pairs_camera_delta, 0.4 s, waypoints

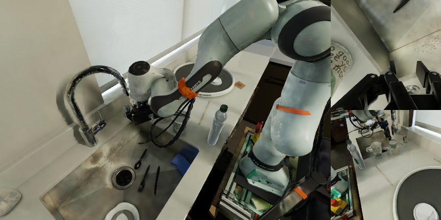R -122 50 794, -11 54 83, -91 28 -31, 36. Camera 824, 0 -73 -68

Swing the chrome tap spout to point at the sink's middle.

position x=+21 y=-92 z=-9 rotation rx=+8.4 ry=-26.8 rz=-15.8 grip=-1
